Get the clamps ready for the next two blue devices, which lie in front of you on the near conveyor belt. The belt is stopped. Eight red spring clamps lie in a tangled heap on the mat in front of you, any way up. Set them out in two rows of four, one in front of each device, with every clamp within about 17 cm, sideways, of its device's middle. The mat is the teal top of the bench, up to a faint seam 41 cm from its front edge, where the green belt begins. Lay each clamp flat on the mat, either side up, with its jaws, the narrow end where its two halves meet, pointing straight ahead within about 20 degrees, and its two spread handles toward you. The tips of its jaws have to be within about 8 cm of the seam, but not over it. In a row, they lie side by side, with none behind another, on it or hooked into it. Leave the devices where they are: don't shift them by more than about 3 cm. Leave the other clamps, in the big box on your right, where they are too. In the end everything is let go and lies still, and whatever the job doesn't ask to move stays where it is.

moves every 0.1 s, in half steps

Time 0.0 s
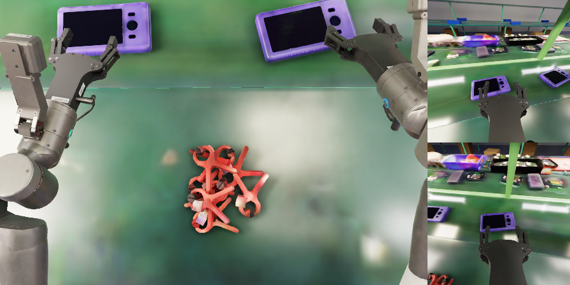C580 R558630320487556582599501515072e575623193 L449633318518528594598498482072e431627176

R504508488492494496479 L515502480489504505479
R507516475482488491479 L530506462481508511479
R511514470479484488487 L541502450477512513487
R510514469482482488500 L545504445476514514500
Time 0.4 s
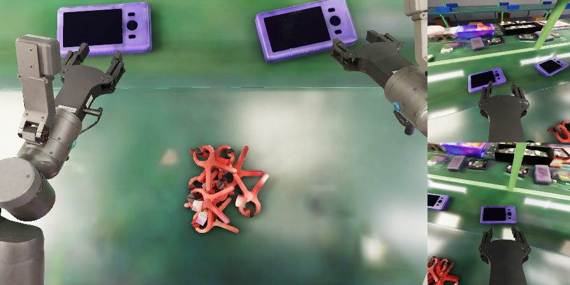C580 R559633314483566573597499524052e584619195 L455635310521543588597502476052e429626175

R516520467480482485500 L546500444479516515500
R518522466480482482500 L546502444479516515500
R520520472483482483500 L546502444479516515500
R511520470483480485500 L547500445480516516500
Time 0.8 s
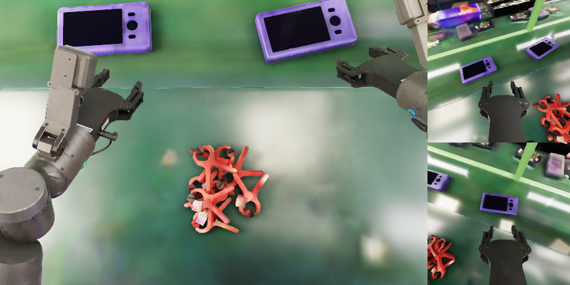C580 R561637308481577561593493537052e605604197 L464637298524560576593507465052e424625176

R513516474483480485500e560422524 L546500447481518515500
R513516476483480485500e550424526 L547498445481520515500
R512514482483478485500 L546498447483520517500
R509512482484478487500 L538506439478520525500e355398607
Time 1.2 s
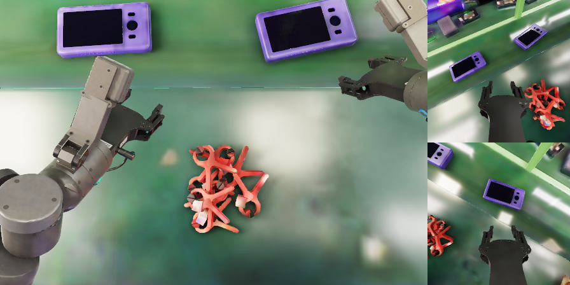C580 R562640303480586547585491552052e614590203 L473637289528569567588509454052e413619184

R511510485485478486500 L542512427473524528500e381390616
R511510485485478486500 L540516417471528532500e408390617
R512508489487478485500e512434531 L536518415472530534500e435394613
R510506490488478486500e509436530 L535514417474530533500e462406607
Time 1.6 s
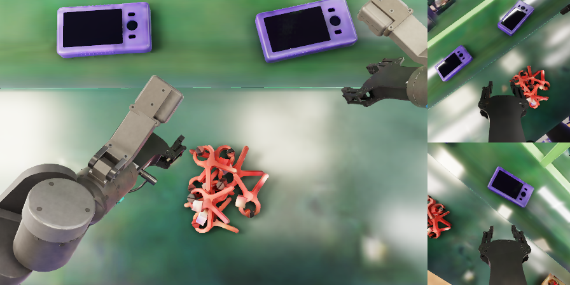C580 R563642299481592535574489567052e616579209 L482639276527582550578511439052e400605201

R510506490488478486500 L536508429480528528500e488422596
R512506492488476486500 L539502444487528524500
R507504493489476488500 L537500455488526518500
R507504493489476488500 L536500458487526516500
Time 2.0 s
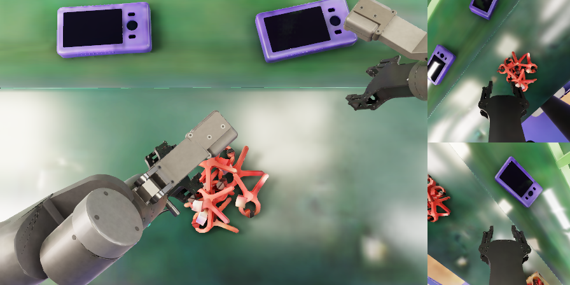C580 R564643297484596524560490580052e616570214 L490641263522592534563513423052e401593217

R505504494489476488500 L527500469488526518500e520426571
R507504495489476488500 L523500474490526517500
R507504495490474490500 L518498480490526517500
R507504495492474488500 L516500481490528517500e529394560
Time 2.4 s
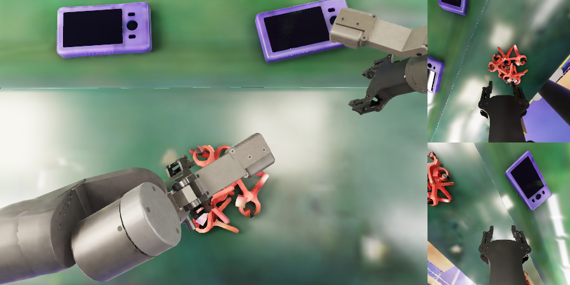C580 R565644296488598515543492590052e613564220 L496641255517596520546510412052e406577230

R507504495492476488500 L509498492491528516500
R504504495490474490500e483468524 L504498495491528516500
R507504495490474490500e482468522 L504498495491528516500e549390536
R509502496493474490500 L503498498493528517500e557396529
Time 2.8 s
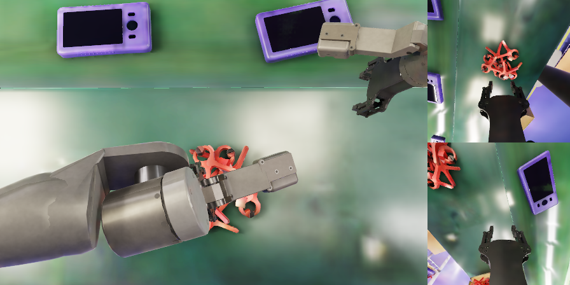C580 R565645294493600507524495597052e609559224 L498642252511599508525505403052e414557239

R508502494493474490500 L500498500494528516500
R505502494493474490500 L502498496493530515500
R504504495493474490500 L504500492490528514500e557440512
R505504494493474490500 L505500494492526513500e561436507
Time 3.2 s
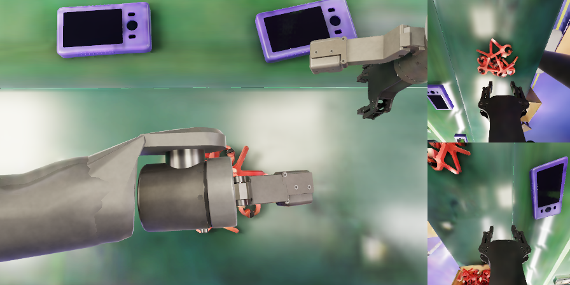C580 R566645293499600501504499600052e606556227 L499642250502600500504500400052e424545242

R505502497497486495500e488478511 L501498502498514508500
R504500499e493482505 L498498504
R507500503
hold
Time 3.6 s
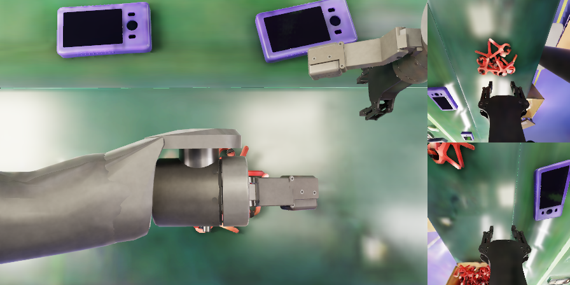C580 R566645293500600500501500600052e605554228 L499642250500600500500500400052e428540242

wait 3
L498508518499514498500
L497516534495526496500
L492518537495530496500e530456494
L490516538495530496500e527466496
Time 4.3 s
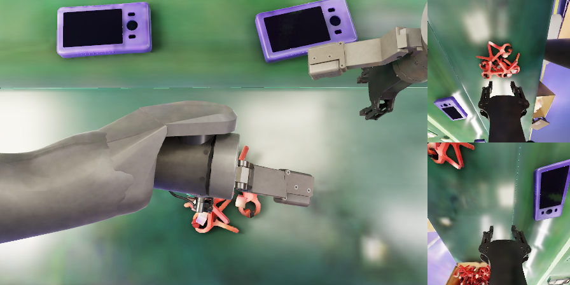C580 R566646293500600500501500600052e605554228 L499645256503600496481497402052e432535241

L489512537496532498500
L493512532497530495500
L494510523497532495500
L494510519497532495500
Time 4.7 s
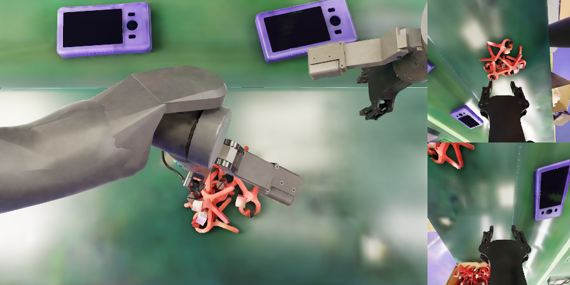C580 R566646293500600500501500600052e605554228 L498647261506600493458496409052e434534241

L497508517495532493500e489522505
L497506514495532493500e485528506
L502508506493530490500
L502506506496532491500
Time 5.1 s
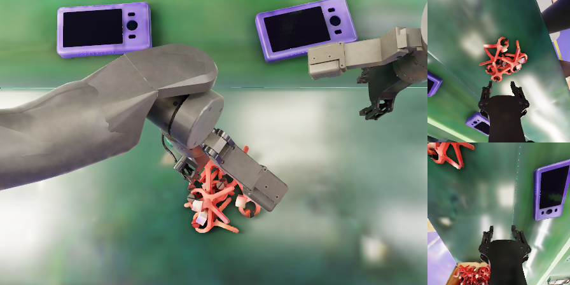C580 R566646293500600500501500600052e605554228 L498648264509599488437497423052e433537242

L497508509497530492500
L497508509495530493500e489528505
L497508509495530493500e486532505
L502508506495526489500
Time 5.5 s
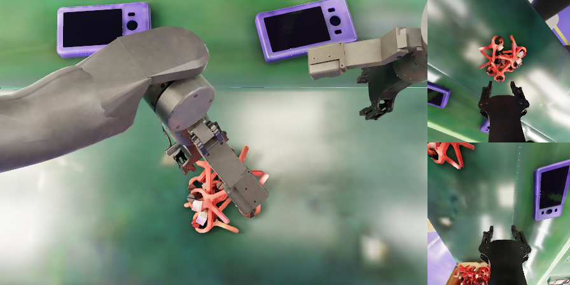C580 R566646293500600500501500600052e605554228 L498649267511598484421499439052e431541243

L501504502498514494500
L500502500
hold
hold
L502524496
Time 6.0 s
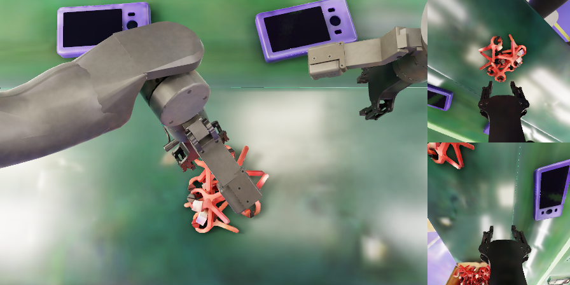C580 R566646293500600500501500600052e605554228 L498650267512598484419500442052e431543243

L503544493497500499500
L502558489
L502562489497500502500
L504554488e506550505
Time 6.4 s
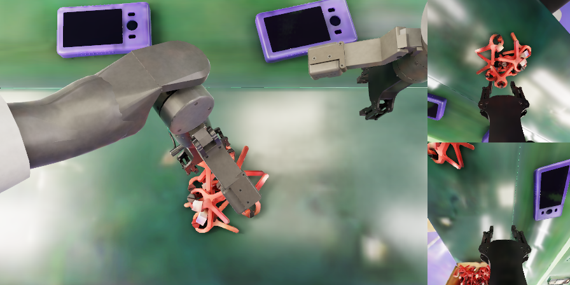C580 R566646293500600500501500600052e605554228 L498660266511598483419499442052e434549244

L504546488e499548503
L506534488
L503526493
L502514496499500498466
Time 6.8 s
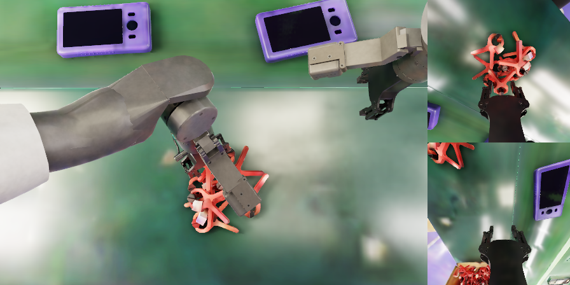C580 R566646293500600500501500600052e605554228 L499666265512598482419499442047e434555245

L501506497500500500466
L499502498500500500477
L499502498500500500486
L499502498500502500486
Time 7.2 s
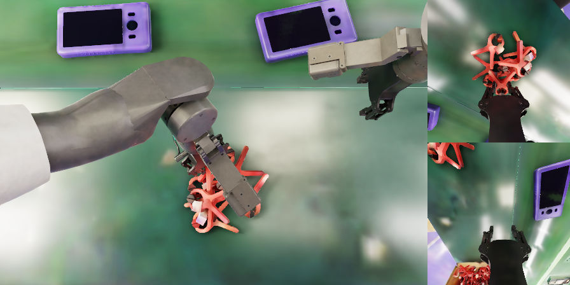C580 R566646293500600500501500600052e605554228 L499666265512598482419499442032e434555245

L499502498500502500486
L499482498
L499464498
L485432506503506501490
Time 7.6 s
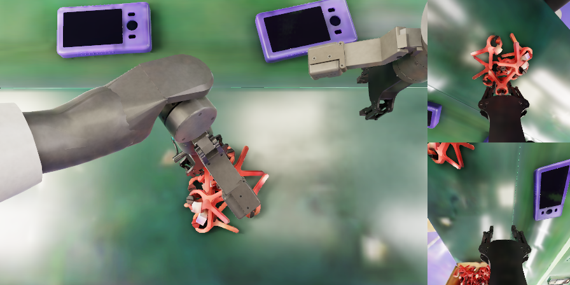C580 R566646293500600500501500600052e605554228 L498662264511598482418498443032e432552244

L471412510504512499490
L463422516510522500490e457448483
L458440517514530500490
L477468506509518499490
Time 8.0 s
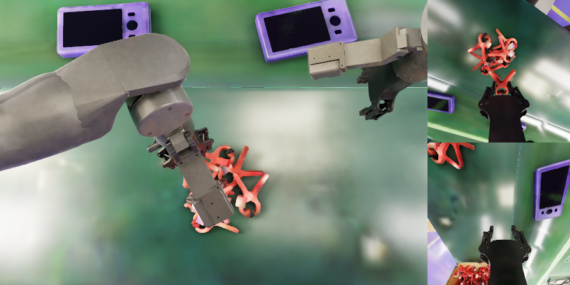C580 R566646293500600500501500600052e605554228 L491649266508599486410501456032e425543242

L493486505
hold
hold
hold
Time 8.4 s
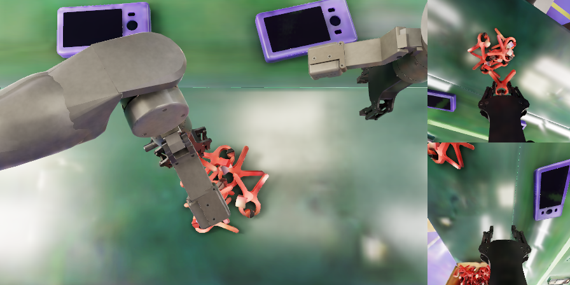C580 R566646293500600500501500600052e604554229 L490648266508599487410502457032e424542241

R482502495498502501474 L476498507500504500490
R463502489497506502474 L452498511503510501490
R448504485497506502484 L435500515503510501490
R441506482497504502500 L433500515503510501490
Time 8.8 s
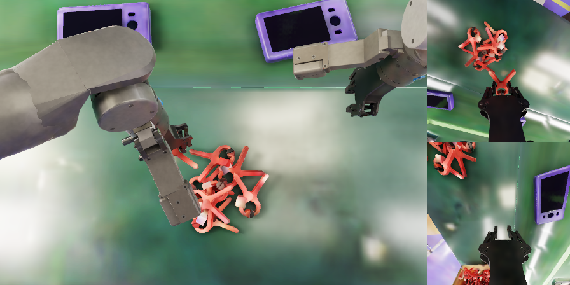C580 R559646291499600498505502600028e602554230 L481648269507599488407502463032e419541239

R440506480497504502500e475492517 L429502517503510501490
R441504482497506502500e474490518 L431502513503510501490
R447504483497506499500 L431504513503508501490
R444506483497506499500 L431506513503510501490e452516477
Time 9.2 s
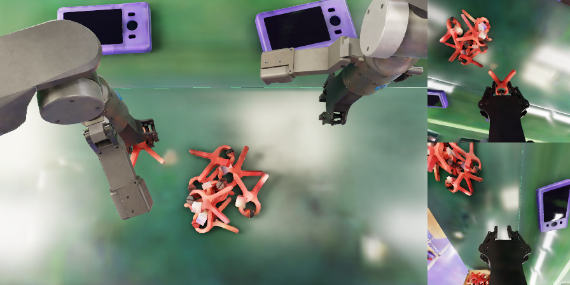C580 R548647287498600496509504599028e597554234 L466649272505599490404502471032e411541235

R439506482497506502500 L431510516503510501490e452524477
R439506482497506502500 L436514513502508499490
R441506482497506502500 L434514514503508501490
R441506482497504502500 L431516513503510501490
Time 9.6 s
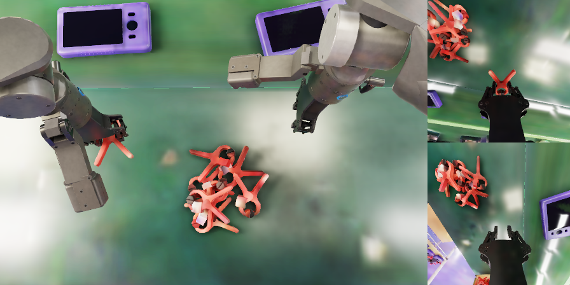C580 R536649284497600494514507599028e592556237 L452651275504600492402503479032e403544231

R441508482497504502500e468504517 L430518512503510501490e464526476
R441508482497506502500e465504517 L430516512503508501490e464530476
R447508483497506499500 L435516511502508499490
R445508484496506501500 L436516513503508501490
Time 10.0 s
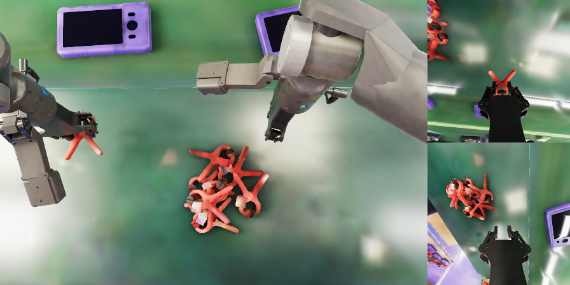C580 R524650280496600492518509598028e586558240 L438654278503600494401502487032e396548226

R441508482496506501500 L434516514501508502490
R441508485497508502500 L431516513501510502490
R440508483497508502500 L431520513501510502490e480524482
R441508482497506502500e461512510 L432522511503508501490e481526484
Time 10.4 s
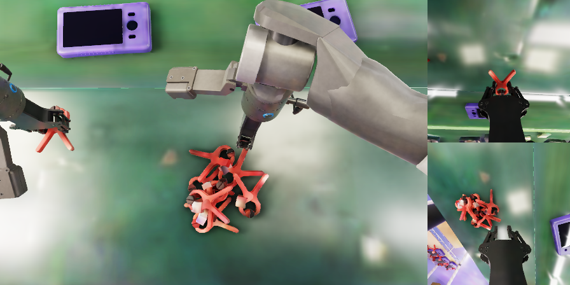C580 R512652277494599489523512597028e579562242 L424658281501600496400501495033e393551224

R444508483497506502500e461506510 L444530510502508499490
R458508488497506499500 L454534507500508500490
R469506490 L469530504
R469506490497504499500 L481528501500502500490
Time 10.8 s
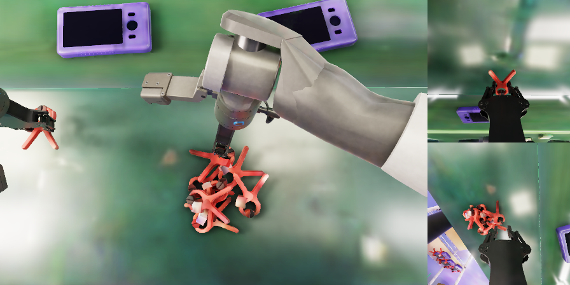C580 R503653274493599487526514595028e572564244 L415663283501600497400501500033e392555223

R473504492 L487528502
R481502496500502500500 L491526501
R486502497 L494522502
R489502498497502499500 L496516501
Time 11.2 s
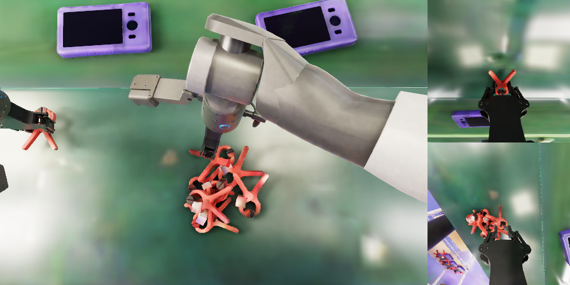C580 R499654273492599487528515595028e568563244 L413668283501600497400501500033e393557223

R488504496497504499500 L498514501e508496509
R488504496 L499512503e508494509
R489502498e483482504 L496510501
R488502496497502499500e482480503 L496512501
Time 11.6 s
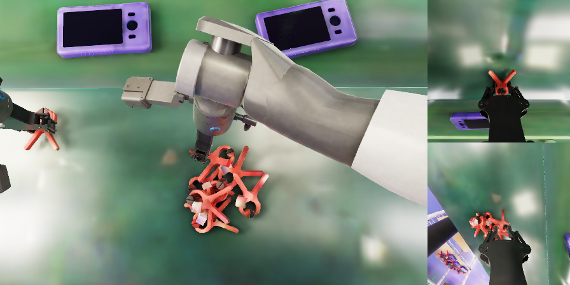C580 R496655272492599485529517594028e565561245 L413670284501600497400501500033e394557224

L497510499
L499506498500500500516
L500502500500500500516
Re496478501 L502502499500502500512
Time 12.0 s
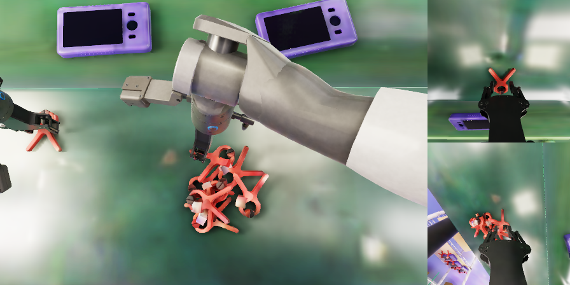C580 R495655271492598484530517594028e564560245 L412671284501600498400501501046e394558225

Re496480501
R506498505
hold
R498500497
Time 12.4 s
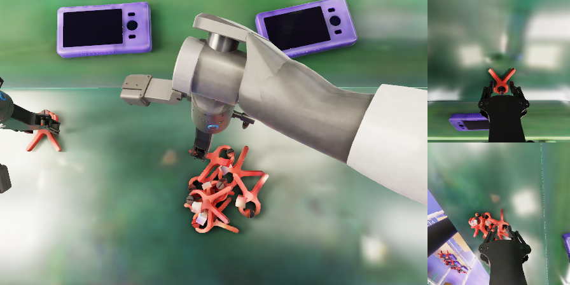C580 R496655272492599485530516594028e563558245 L412671284501600497400501501047e394558225

R498500497
hold
hold
hold
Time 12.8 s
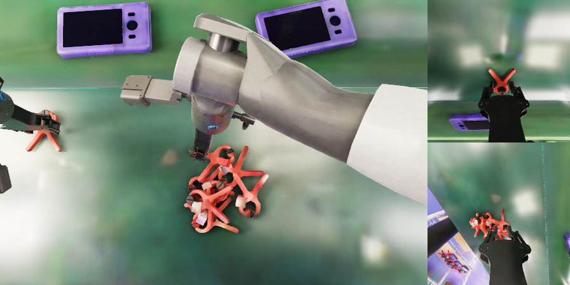C580 R496655272492599485530517594028e563558245 L413671283501600497400501501047e394558225

hold
hold
R497522499
R496544498
R498558494
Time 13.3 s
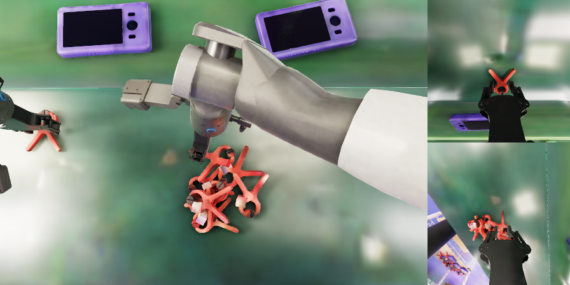C580 R495660272492599485530517594028e562561245 L413671283501600497400501501047e394558225

R498560494500500500500
R497552492
R498544494e484512499
R499534496e486502500
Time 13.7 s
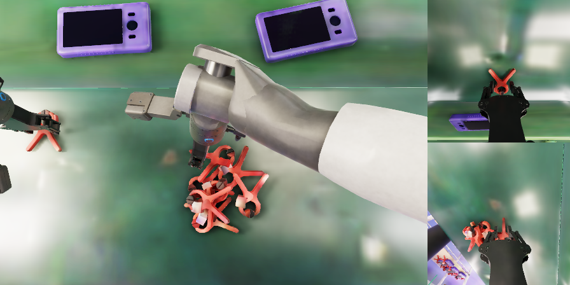C580 R493670270491598485529517594027e559566245 L413671283501600497400501501047e394558225

R504526499
R504512502502502499472
R500506500500502500472
R499502498498500501484
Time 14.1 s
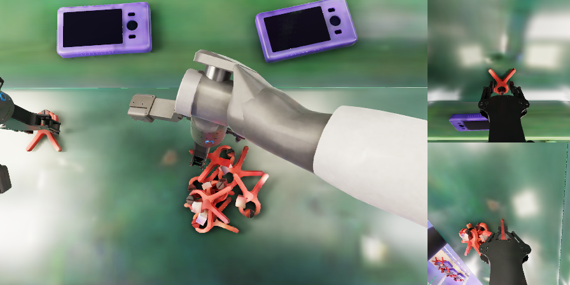C580 R494672270492599486530516594008e558566245 L413671283501600497400501501047e394558225

R501500497500500500492
R502500499500500500492
R502500499500500500492
R502482499
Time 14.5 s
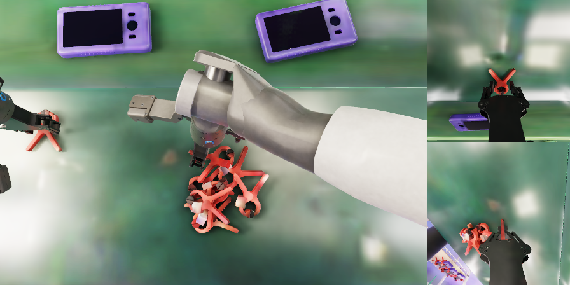C580 R494672270492599486530516594008e559565245 L413671283501600497400501501047e394558225

R503462501
R513430505501494502492
R527412508502486503492
R542422512503476505492e530412498
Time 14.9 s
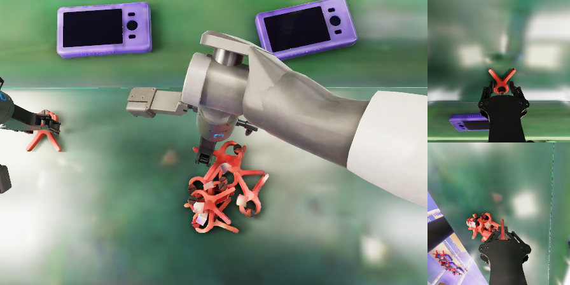C580 R497658270490598485523517596008e564556245 L413671283501600497400501501047e394558225

R547440509503468505492e525418495
R536470509504480499492
R512490504
hold
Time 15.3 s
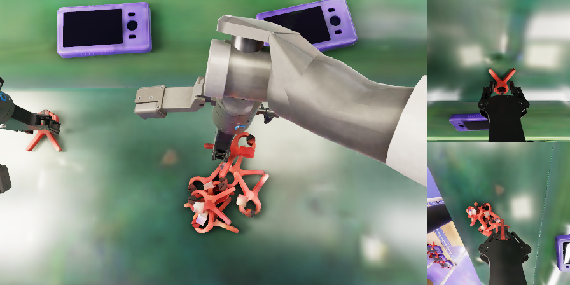C580 R502653271491598485512516598008e567547244 L413671283501600497400501501047e394558224

hold
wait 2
R526500502501488502492 L500474500
R549500505502478503492 L502450499
R569500508502476503492 L522442497503488501514
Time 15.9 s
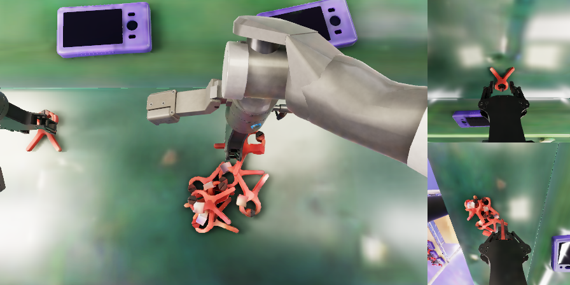C580 R508653272490598486500515599008e570545244 L414665283501600497400501499049e392555223

R572500506502474503492 L545450484502480499514
R546500503500484500492 L530472487500490500509
R544500501500484500492e533504492 L530480487503484501500
R557500505502474503492e550506488 L544478479502472499500
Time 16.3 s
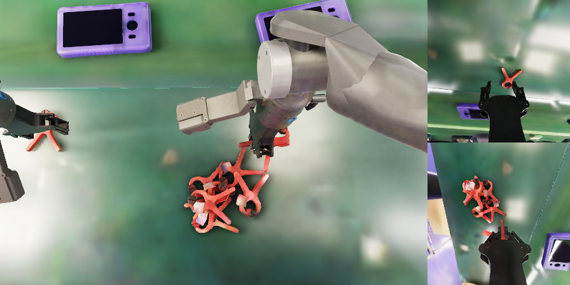C580 R520653273492599486484513598008e577543242 L422660279502600498401502485060e391551221

R569506506502474506492 L557474473501472497500
R568508504502474503492 L555476474502472499500
R574508505502474503492 L556478471500470500500e492502491
R571508504502472503492e552516481 L558480472499470498500e493504493
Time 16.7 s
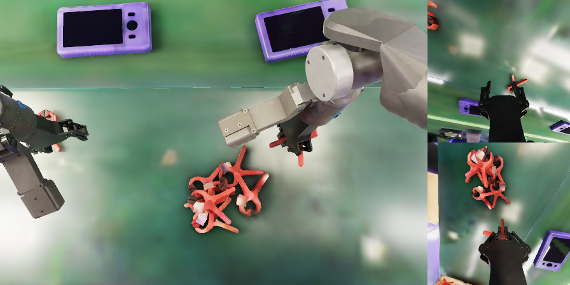C580 R534654275492599486464510593008e586543239 L434655274503600499407503463060e389549219

R574512505502472503492e556524479 L563482471499470496500
R563514500501474504492 L560484471501470497500
R566512503502474503492 L560484471501470497500
R572512506502474503492 L560482471499472498500
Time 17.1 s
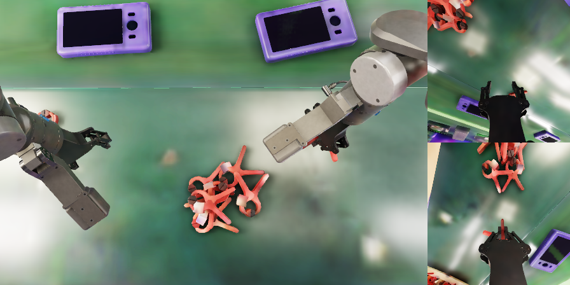C580 R548657275492599486445507583008e595546234 L446652268506600500418505442060e390549220

R574512509502474503492e543524475 L563484471499472498500
R574512509502474503492e543528475 L564486473501472497500
R567514505502474506492 L562490470501472497500
R566514508502474503492 L563492468498472497500
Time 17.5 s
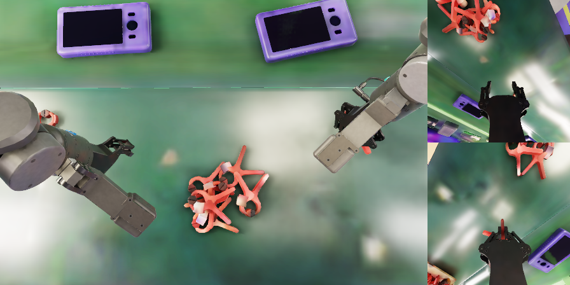C580 R563659277492599486428504569008e602550230 L459650262508600501433506426060e392550223

R563530507504474502492 L565494467498470497500
R559542505502474503492e520538486 L563494468498470497500
R546550500499484503492e513546491 L562496467498472497500
R530552501501494502492 L564498470498472497500
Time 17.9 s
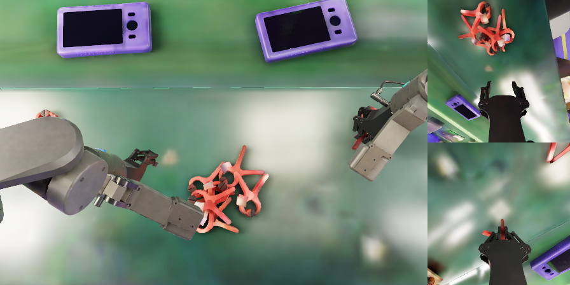C580 R573668278492599487418501558008e605556228 L472649256510600502452506412060e396552227

R514540503 L565500467498472497500
R507528500 L559500469498474497500
R503516501 L538500478498484497500
R502508499500500500514 L532502483499488498500
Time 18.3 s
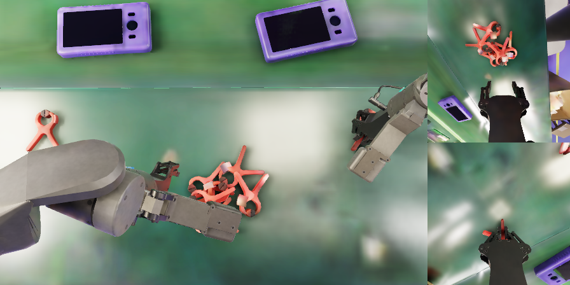C580 R575673278492599487418501557009e604559229 L482648252511599503467506406060e401557231

R500502500500500500513e504510495 L530502484499484498500
R502500499500500500510e504510495 L532502483496486498500
L524502486497490499500e517510510
L516502491499492498500e513502508
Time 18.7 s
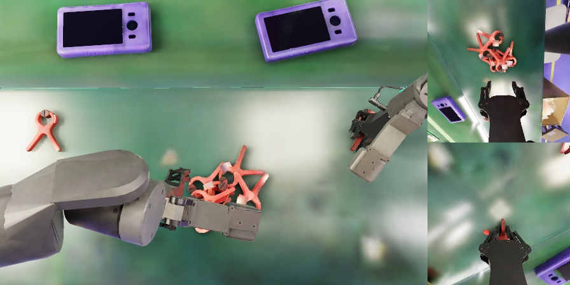C580 R575673278492599487418501557020e604560228 L487649249512599502476505403060e404561233

L511502495500492500500
L511500495500490500500
L516500491499490498500
L515502490499490498500
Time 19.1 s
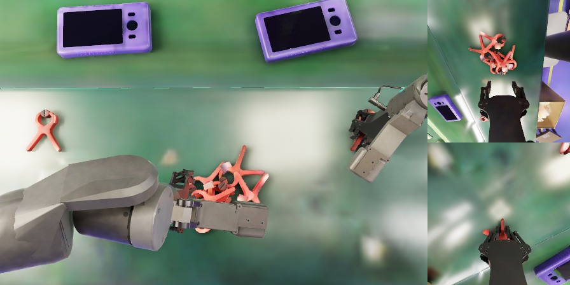C580 R575673278492599487418501557020e605560228 L490649248512599504483506402060e405563233

L515502490497490499500e509506506
L510502493497494499500e509490506
hold
L497500502
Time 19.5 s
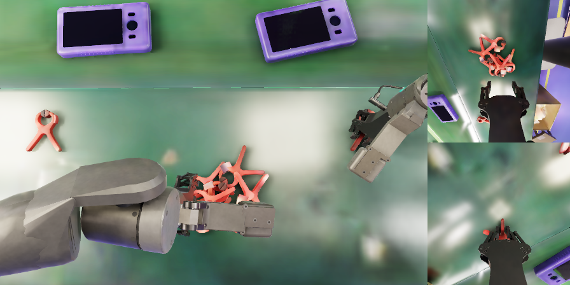C580 R575673278492599487418501557020e605560228 L491649247513599503487505401060e407564234

hold
hold
L510518500500500500491
L524538500500500500491
L533552494500500500494
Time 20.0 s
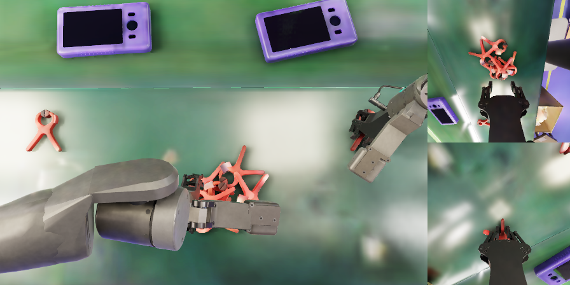C580 R575673278492599487418501557020e605560228 L495654247513599504487506401053e410567235

L534554493
L526550492e535516515
L517546496e528504512
L505534504
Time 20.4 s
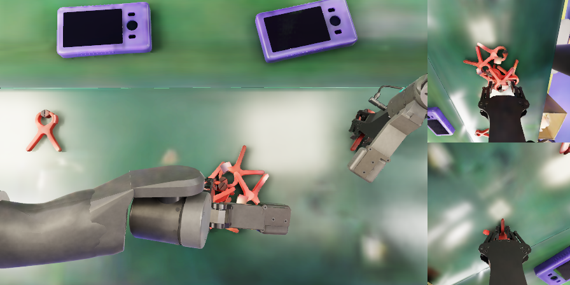C580 R575673278492599487418501557020e605560228 L499663247513599504487506401052e415571238

L503526501
L501516497501500502465
L499508498501500502465e505494504
L501502497500500500477e503490505
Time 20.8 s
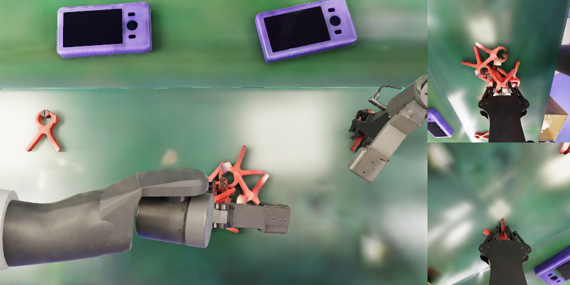C580 R575673278492599487418501557020e605560228 L500665247513599504487506401032e417572238

L500500500500500500487
L500500500500500500487
L500500500500500500487
L500482500
L500462500
